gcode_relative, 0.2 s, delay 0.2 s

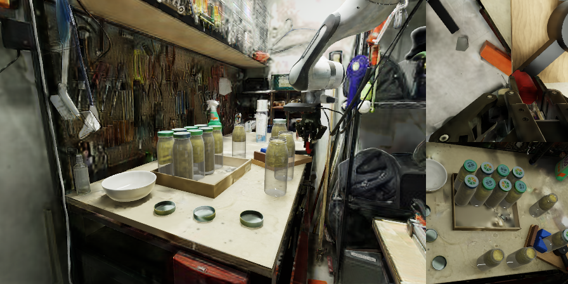R 363 -458 73, 0 1 -100, 84 -55 -1, 24. Camera 311 492 262, 46 -87 -19, -88 -47 -1

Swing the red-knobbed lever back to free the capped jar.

G91 G1 X1.7 Y10.6 Z-0.1 A0.3 B0.3 C-8.0 S0.0
